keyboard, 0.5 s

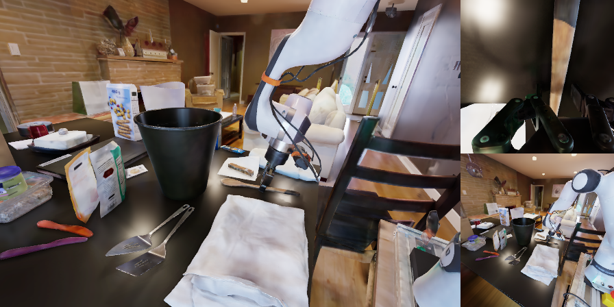R 141 416 642, -23 97 6, -25 0 -97, 46. Camera 431, 2 41 91, 100 -4 0

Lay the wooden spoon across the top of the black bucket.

> a1 x4
